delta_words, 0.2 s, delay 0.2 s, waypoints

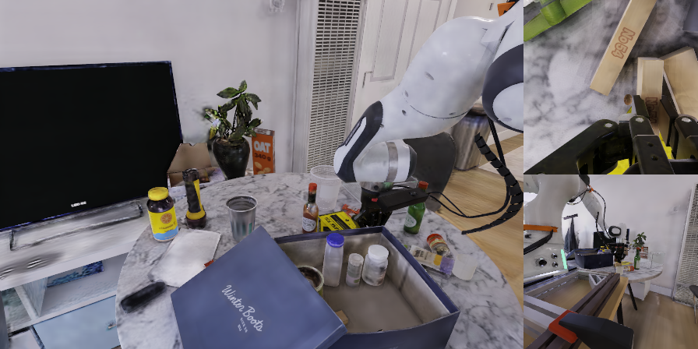R 322 548 702, 3 100 -7, -92 0 -39, 15. Camera 577, 0 43 90, 100 0 0

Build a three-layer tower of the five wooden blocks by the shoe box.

R right 20 up 53 near 19 tipnear 5 ccw 5 tipleft 2 close 14
